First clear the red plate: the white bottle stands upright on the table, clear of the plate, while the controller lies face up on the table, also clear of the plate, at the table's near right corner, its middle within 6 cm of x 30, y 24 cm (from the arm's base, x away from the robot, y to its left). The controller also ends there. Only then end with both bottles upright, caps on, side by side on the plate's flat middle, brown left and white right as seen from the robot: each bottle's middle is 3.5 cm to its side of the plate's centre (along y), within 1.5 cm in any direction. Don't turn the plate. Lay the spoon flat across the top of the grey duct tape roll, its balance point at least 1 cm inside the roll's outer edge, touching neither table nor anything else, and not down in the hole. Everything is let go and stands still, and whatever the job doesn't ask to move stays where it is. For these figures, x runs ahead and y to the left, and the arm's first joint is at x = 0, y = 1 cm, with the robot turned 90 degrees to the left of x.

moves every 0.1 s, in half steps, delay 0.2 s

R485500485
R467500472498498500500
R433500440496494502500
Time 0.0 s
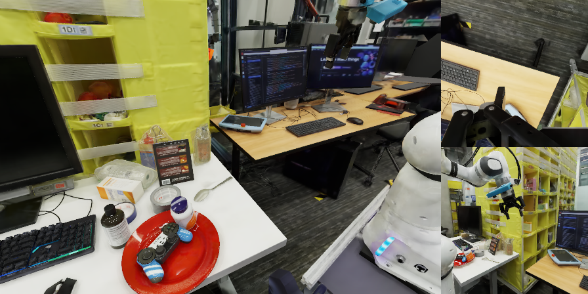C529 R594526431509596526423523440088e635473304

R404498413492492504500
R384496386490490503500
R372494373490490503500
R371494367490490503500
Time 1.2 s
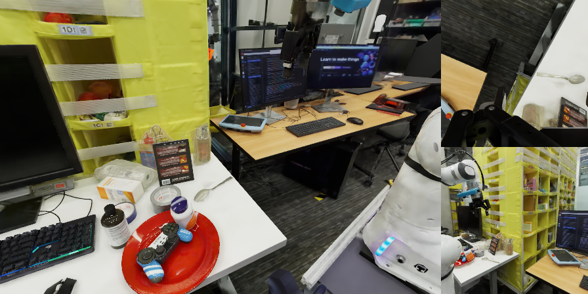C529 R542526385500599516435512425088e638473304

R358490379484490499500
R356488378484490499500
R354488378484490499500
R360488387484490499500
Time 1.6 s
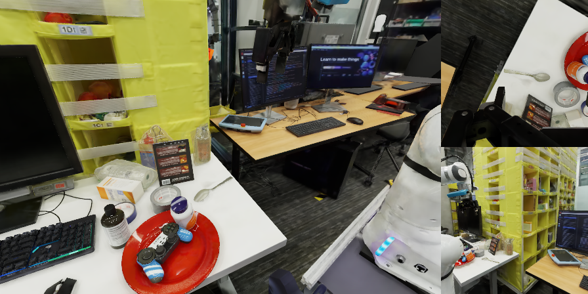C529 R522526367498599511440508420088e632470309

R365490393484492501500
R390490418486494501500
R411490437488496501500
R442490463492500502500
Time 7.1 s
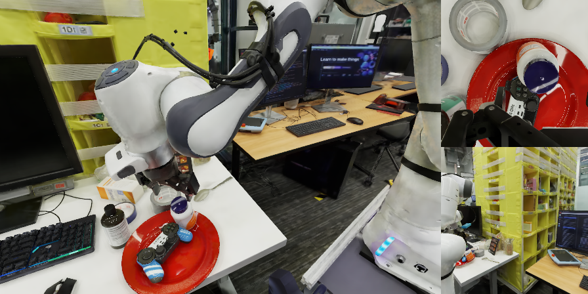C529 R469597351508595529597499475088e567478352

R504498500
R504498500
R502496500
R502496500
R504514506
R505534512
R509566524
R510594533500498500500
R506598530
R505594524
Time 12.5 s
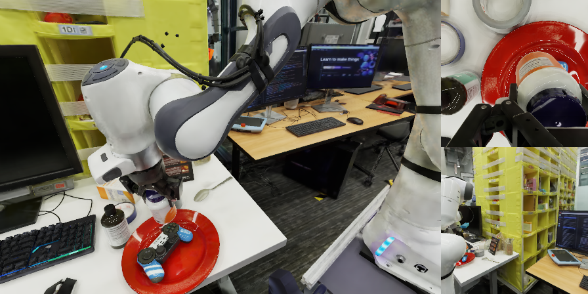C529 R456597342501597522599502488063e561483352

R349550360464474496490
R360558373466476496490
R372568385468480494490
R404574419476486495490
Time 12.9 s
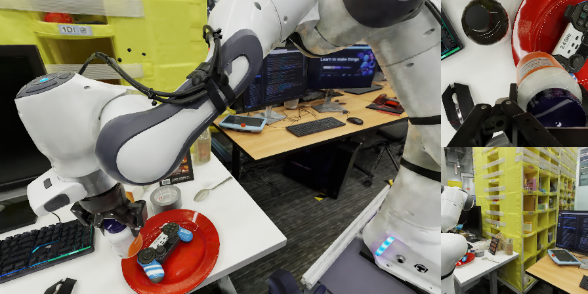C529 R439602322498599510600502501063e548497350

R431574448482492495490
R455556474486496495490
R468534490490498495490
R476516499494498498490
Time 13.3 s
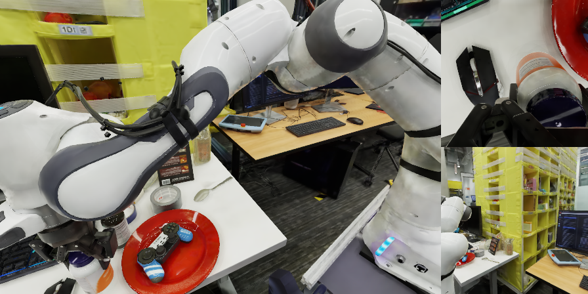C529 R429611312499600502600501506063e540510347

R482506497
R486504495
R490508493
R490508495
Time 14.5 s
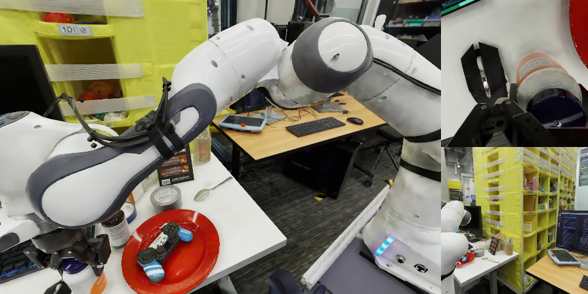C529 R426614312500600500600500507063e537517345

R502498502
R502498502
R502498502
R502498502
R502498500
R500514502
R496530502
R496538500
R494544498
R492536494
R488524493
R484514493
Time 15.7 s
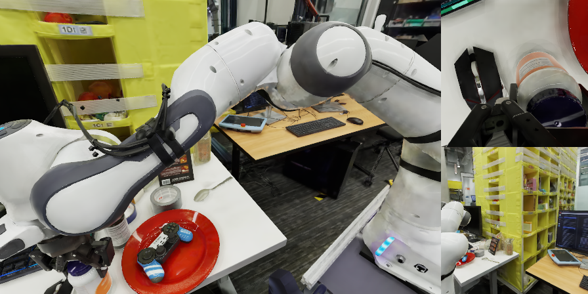C529 R428618312502600501600498507063e536518345

R482510495
R482508495
R484510495
R486510495
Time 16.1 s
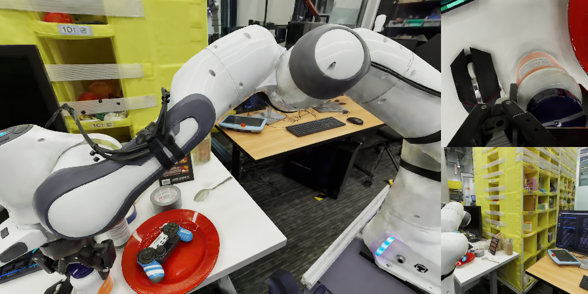C529 R427618312502600501600498507063e536519345

R490510495
R494506498
hold
hold
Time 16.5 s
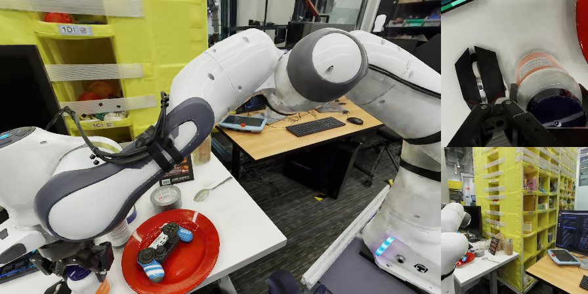C529 R426620312500600499600500507063e536520345

hold
hold
hold
R502498500500500500525
R502498500500500500525
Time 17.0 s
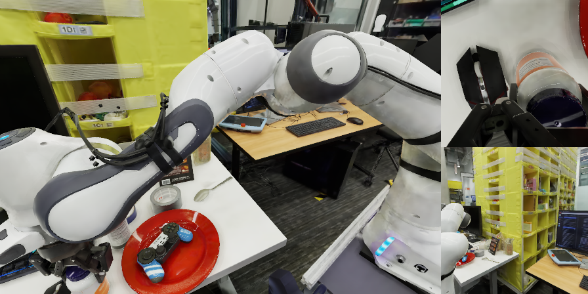C529 R425620312500600500600500507063e536520345

R502498500500500500525
R502498500500500500518
R504500500500500498510
hold
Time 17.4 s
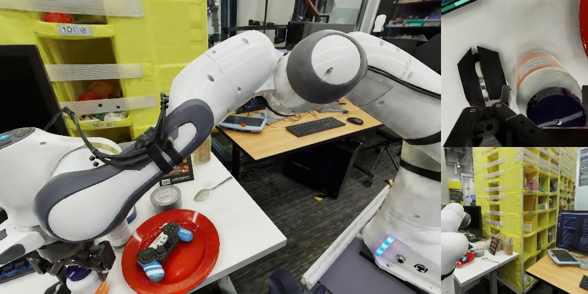C529 R425620312500600500600500507087e536520345

hold
hold
hold
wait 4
R500478500
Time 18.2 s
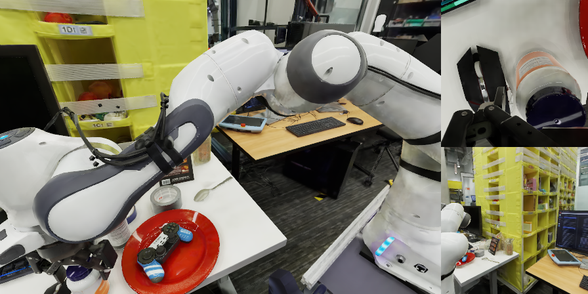C529 R426620312500600500600500507088e536520345

R500454500
R502406502
R510364507
R548362535500520500500
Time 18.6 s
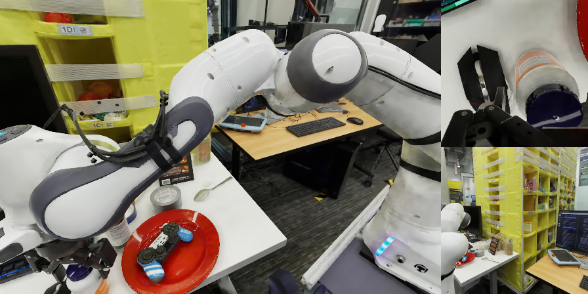C529 R425616311500600500600500507088e537518345

R589378561498538500500
R636440591500558498500
R671494611500568496500
R682530613502570498500
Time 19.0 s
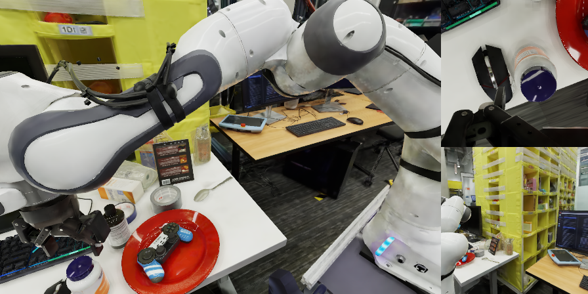C529 R429597317499600499600501495088e543506349

R685544608502570498500
R658536586502558500500
R629522567504548502500
R586506540504532502500
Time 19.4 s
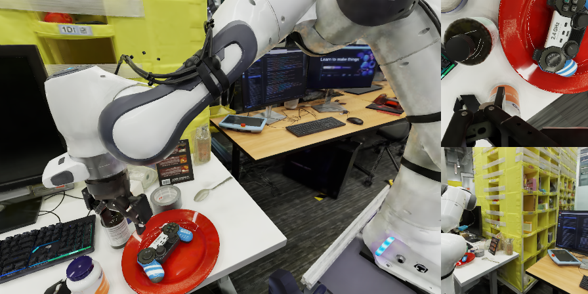C529 R449602332502600498594498465088e554491356

R555496521504522504500
R532492510502514504500
R520492505500512504500
R514494507500510504500
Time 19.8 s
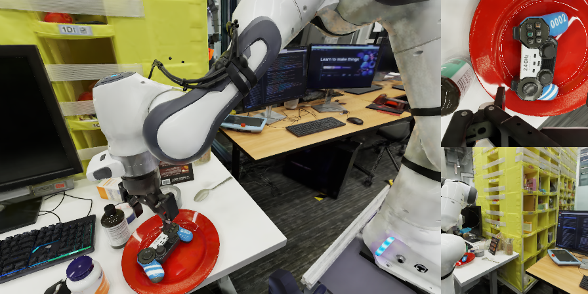C529 R458604336502600500590498456088e561484357

R512496507500510504500
R510496509500508504500
R508496504
R506496502
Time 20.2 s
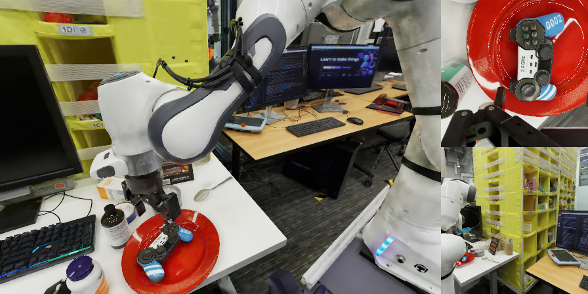C529 R460603337501600500588499453088e562483356

hold
hold
hold
R496502500
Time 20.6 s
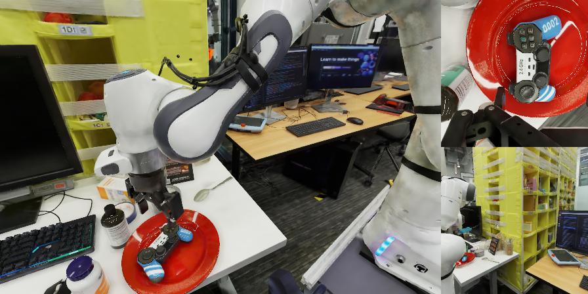C529 R461603337500600500588500452088e563482356

R496502500
R496502498
R496502498
R496502498
R496502498
R496526498
R496550498
R498590500500496500500
R498624502
R498628502
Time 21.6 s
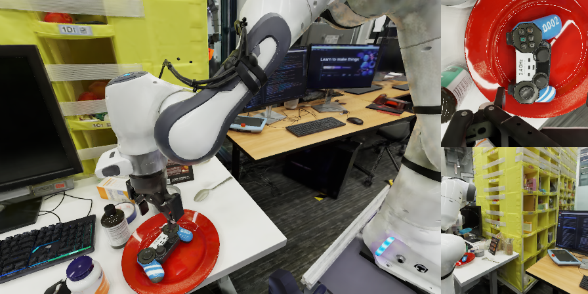C529 R461606337500600499588499452088e562484357

R496620498
R494594498
R490572499
R486542501506498502500
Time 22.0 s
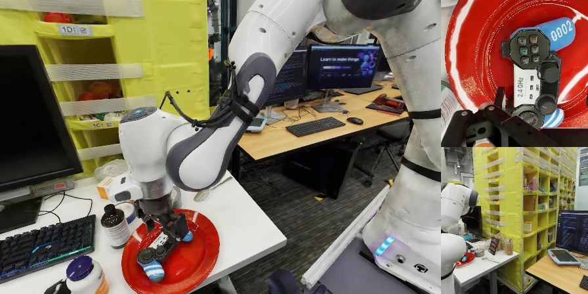C529 R462624337501600497588498453088e556490359

R484522501506498502500
R484510501506498502500
R484504503506498500500
R486506503506498500500
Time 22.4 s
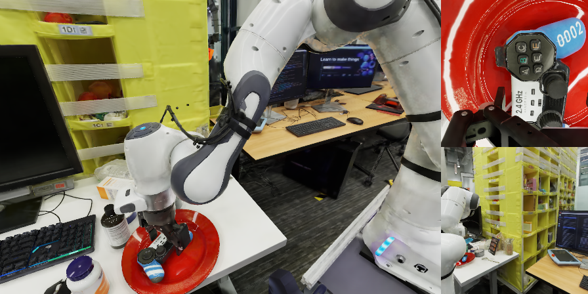C529 R462629337501600497588498453088e553493360

R488506503506498500500
R492508502
R496506500
R498504502
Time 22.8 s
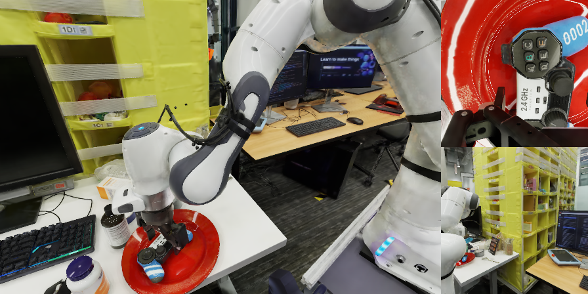C529 R461629337500600499588500453088e553494360

R502502502
R502500504
R504498502
R502498500
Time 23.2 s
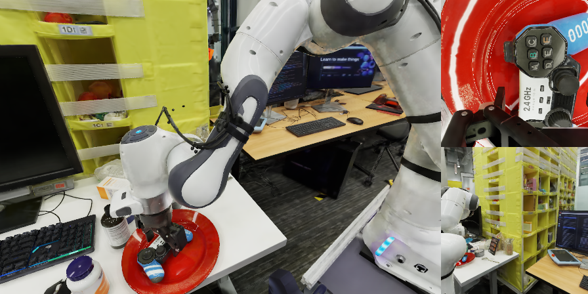C529 R460630337500600500589500454088e552494359

R502498500
hold
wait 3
R502498498500500500460
R502498498500500500460
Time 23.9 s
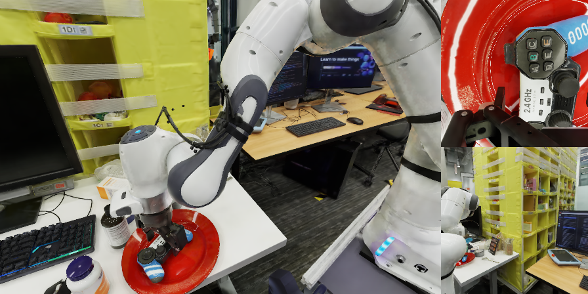C529 R460630337500600500589500453088e552494359

R502498498500500500460
R502498498500500500460
R502498498500500500460
R502498498500500500460
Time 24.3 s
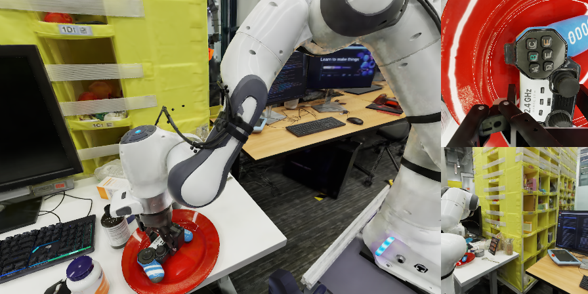C529 R460630337500600500589500453058e552494359

R502498498500500500460
R502498498500500500460
R502498498500500500460
hold
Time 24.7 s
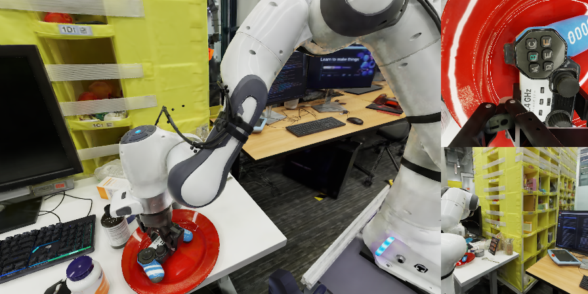C529 R460630337500600500589500453057e552494359

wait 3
R504478500
R506458502
R535432520500494500490
R566410537500488500490
R613420562498478500490
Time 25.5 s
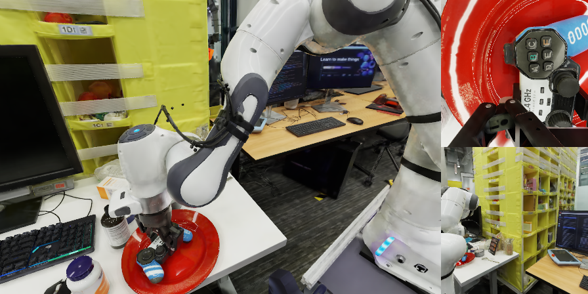C529 R460627336500600501589500454057e555491359

R648440580498468498490
R672462591498464498490
R680478589498462500490
R678484587498462502490
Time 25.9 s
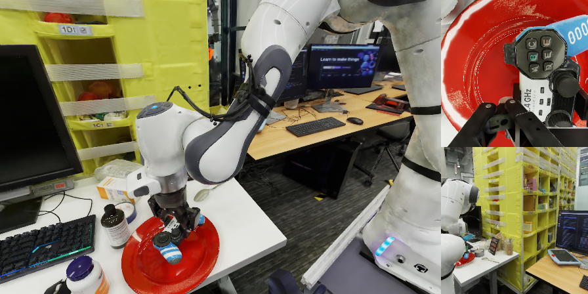C529 R476618345503600501593498465057e566481360

R676484585498460504490
R658496578500462506490
R640508573502464508490
R595522553502474508490
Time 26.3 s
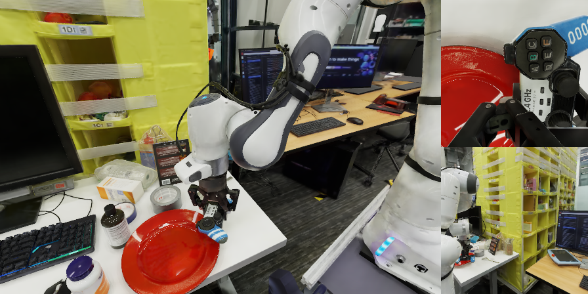C529 R502618357505600499598494482057e579472359

R556530533502484508490
R517520519500490508490
R495508514500494508490
R482502509500496508490
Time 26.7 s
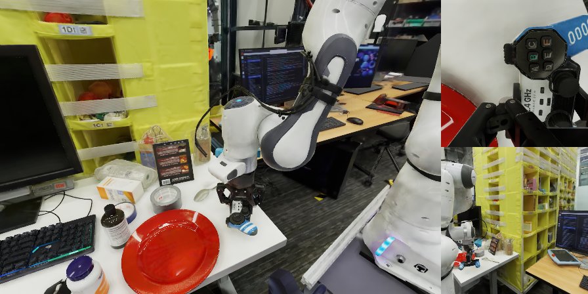C529 R516623363506600501599494491057e585469356

R478498509500496508490
R478498509500496508490
R478498507498498508490
R482500507498498506490
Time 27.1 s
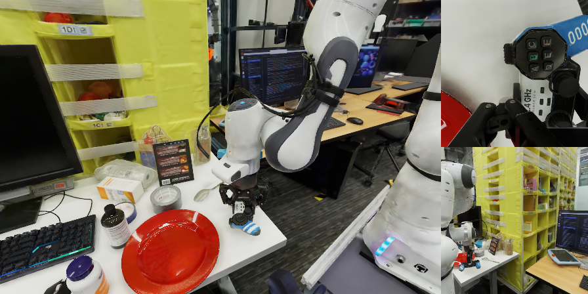C529 R516623363505600501600495491057e585469357

R488500503
R492502502
R494502500
R496500500
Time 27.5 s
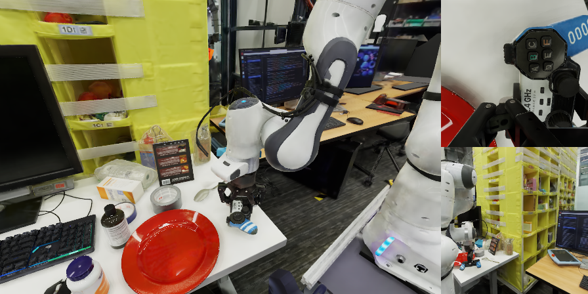C529 R515623364502600501600498492057e585469357

hold
hold
hold
hold
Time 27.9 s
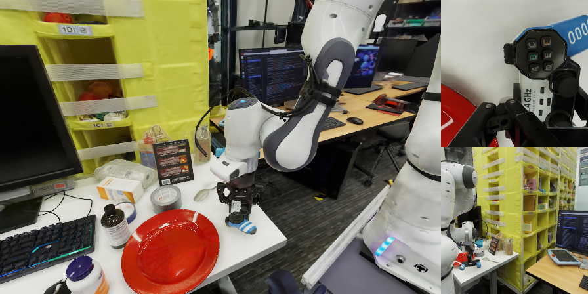C529 R514623364502600500600498493057e585470358

hold
R504518500
R506536500
R504544500
R500548496
R496534494
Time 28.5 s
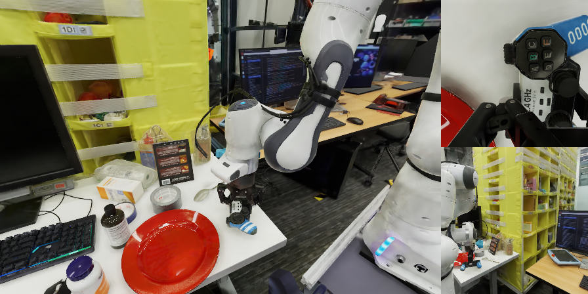C529 R515626365503600500600497494057e583471360

R492522494
R492510496
R492502498
R494500498
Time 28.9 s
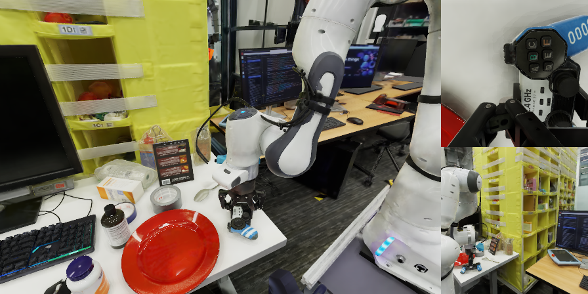C529 R515630364503600499600497494057e580473363

R496500498
hold
hold
hold
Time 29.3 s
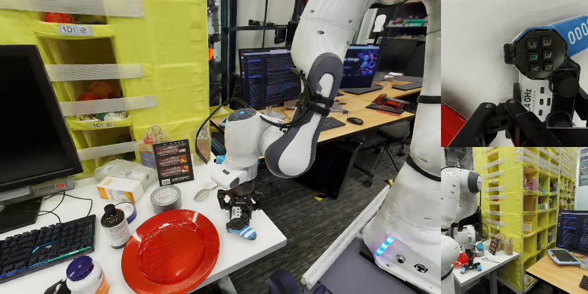C529 R514630364503600500600497493057e580474363

hold
hold
R502500500500500500524
R502500498500500500524
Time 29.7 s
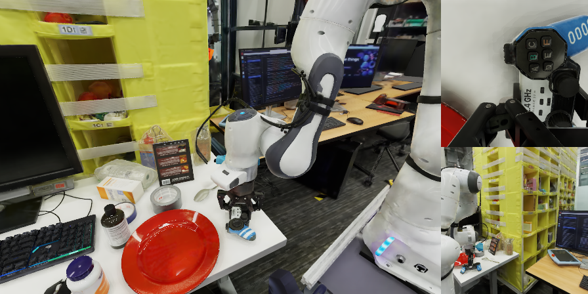C529 R514630364502600500600498492057e580474363

R502500498500498500524
R502500498500498500517
R502500498500500500508
hold
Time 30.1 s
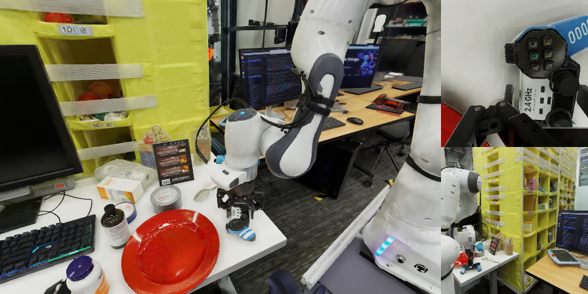C529 R514630364502600500600498492080e580474363

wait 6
R502478500500500500508
R502454500500500500508
R492406496500500500506
R490364495
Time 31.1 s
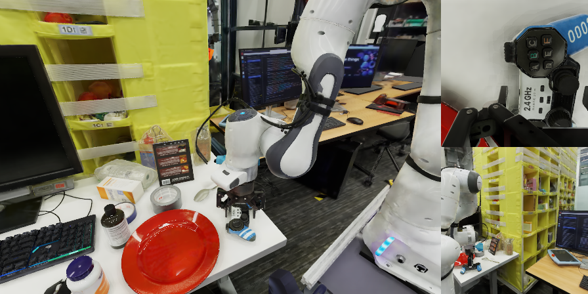C529 R514629363502600499600498491088e582472361

R457360480504508498500
R426370460508520496500
R389408434506530496500
R362440415502538496500
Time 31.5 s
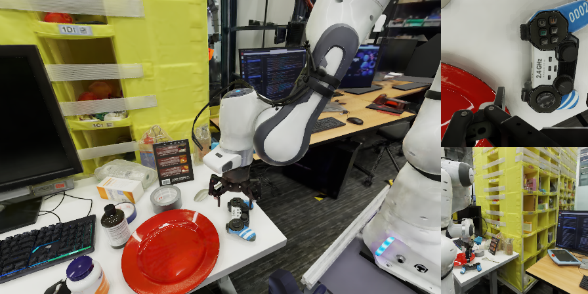C529 R507612360500600500599500486088e587468352

R343466406496542496500
R333484403492544496500
R327494407490546495500
R322500411490548493500
